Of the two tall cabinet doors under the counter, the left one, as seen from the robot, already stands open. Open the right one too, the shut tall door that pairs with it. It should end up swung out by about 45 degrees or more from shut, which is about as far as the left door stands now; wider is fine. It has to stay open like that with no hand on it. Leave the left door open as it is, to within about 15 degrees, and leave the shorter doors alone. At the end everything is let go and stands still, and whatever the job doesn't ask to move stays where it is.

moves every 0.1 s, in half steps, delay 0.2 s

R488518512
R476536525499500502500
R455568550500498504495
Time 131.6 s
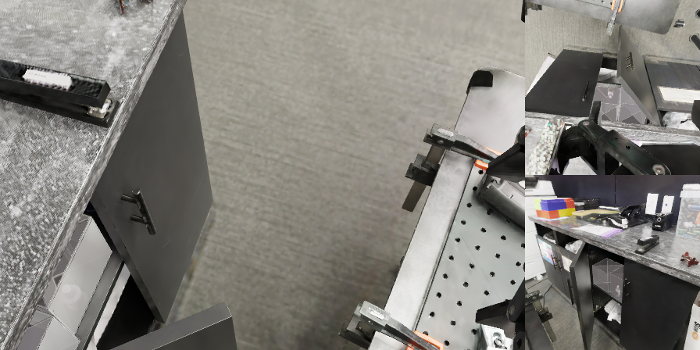C564 R534599285478597509479504402084e670538275

R437594571500498506495
R422620591500496506492
R413634602500496504500
R408640604500496504493
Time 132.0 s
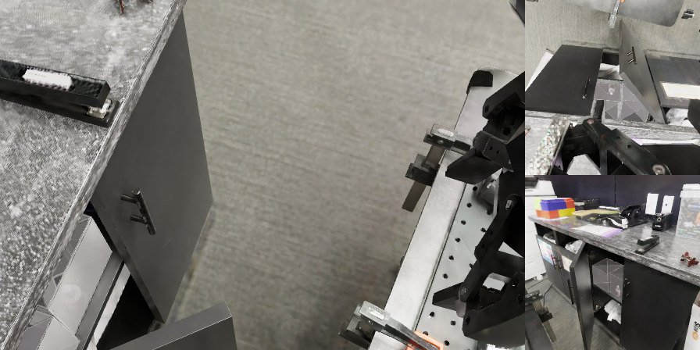C564 R528610291474596509479503402078e664535276

R404642603500494504500
R403644602500494504493
R401646599500494504500
R398650598500494504493
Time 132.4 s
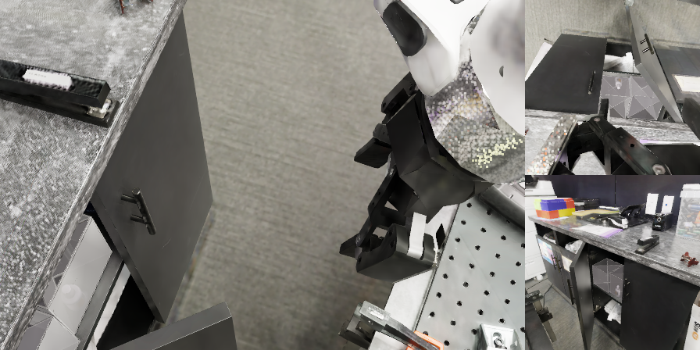C564 R516630306470595509479502402070e645528281

R396650597500494504500
R390650595500494506493
R384652594500494506500
R382658594500494506492
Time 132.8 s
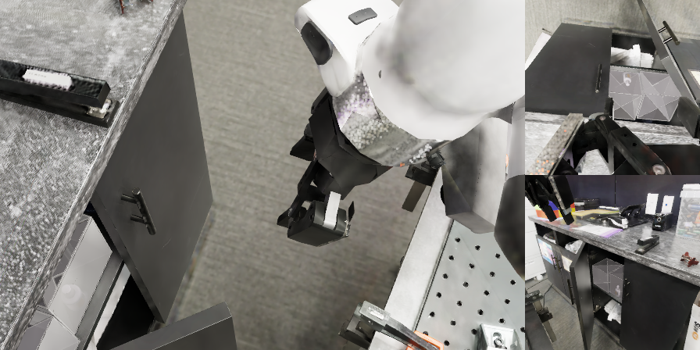C564 R505650319467594509480502402062e618525291

R380662593499494508500
R380664588499494508500
R379666586501494509500
R379668581501494509500
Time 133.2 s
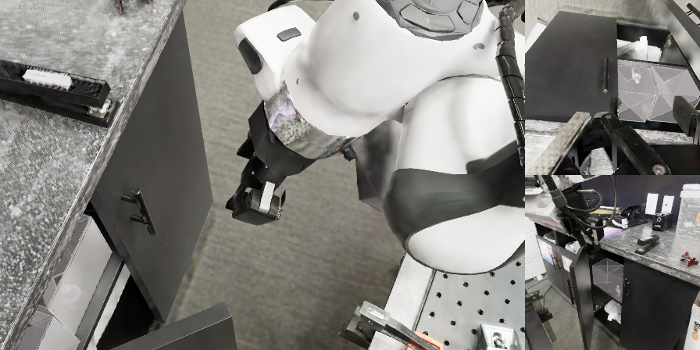C564 R492671330464593507481501402054e592533306

R378668579502494512500
R381662571502494512500
R385658566502494512500
R396640556502494510500
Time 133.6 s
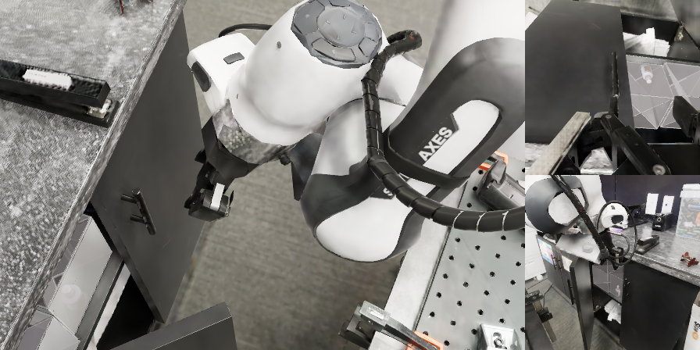C564 R478693340461592506482499402054e571551318

R404624548503494508500
R418600539504496506500
R428580532504496506500
R443558526504496506500
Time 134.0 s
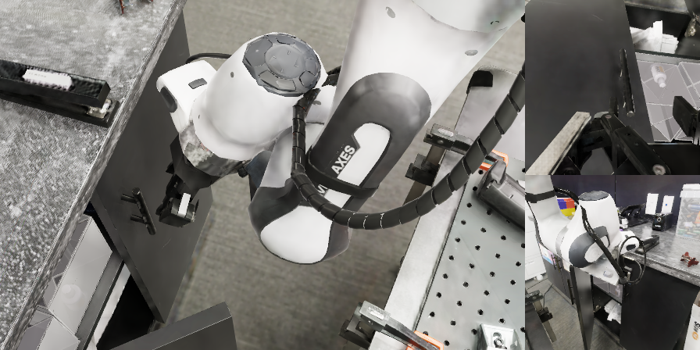C564 R467712345459591505483498401054e560569325

R452544521505496504500
R465526516505496504500
R473514512506496502500
R480506511506496502500
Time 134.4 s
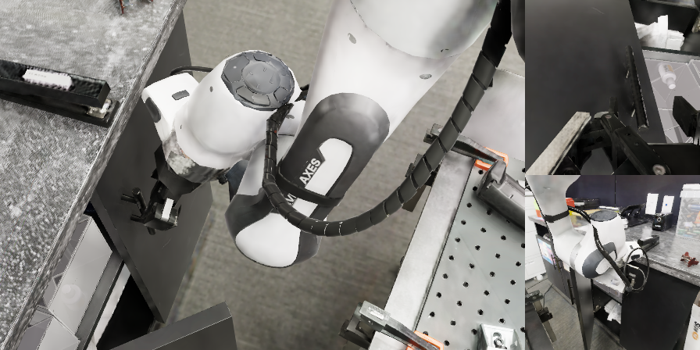C564 R462720347458590505483498401054e556578327

R485504511504496502500
R487502510504496502500
R489504511
R492504509
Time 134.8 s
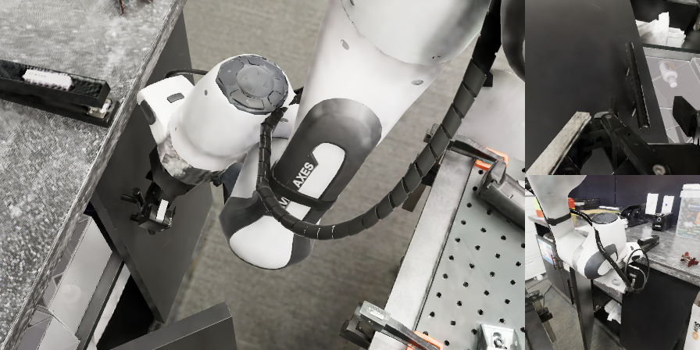C564 R461720347457590506483498401054e556580327

R495504507
R498502504
hold
hold
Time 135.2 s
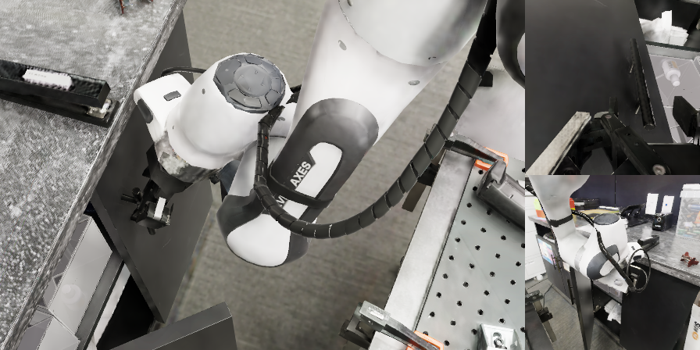C564 R460721349457590506485500401054e555581327

hold
hold
R492502494501500498481
R480508491501498498481
R482508492501500498460
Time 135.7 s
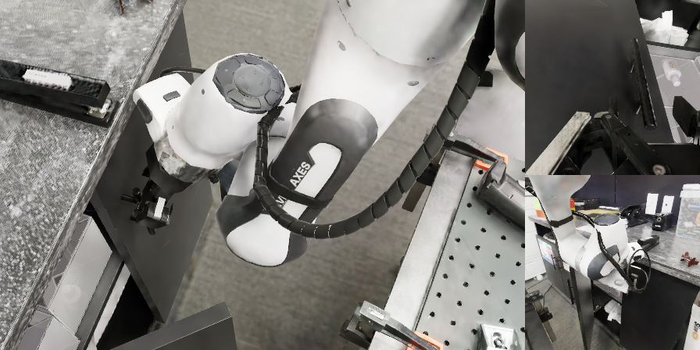C564 R459721349456590506485500401046e555581327

R487508495499500497460
R494508498499502497468
R500506500499502497478
R500506494497502497487
